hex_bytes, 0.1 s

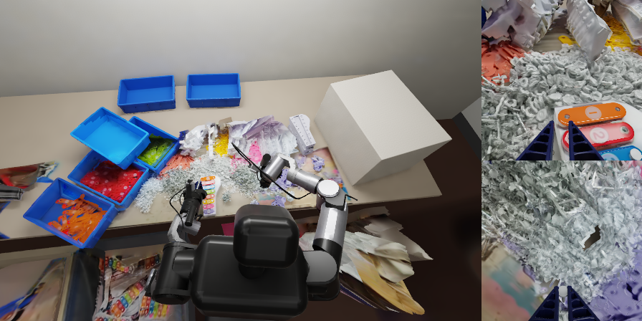R 165 1199 520, -9 98 20, 50 -12 86, 10. L -205 1214 517, 9 35 93, 99 -10 -6, 15. Camera 1284, 2 88 48, 100 -2 0

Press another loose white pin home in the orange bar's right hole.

8327C57E380885D800FFF8227C77E78287AC70FD2A
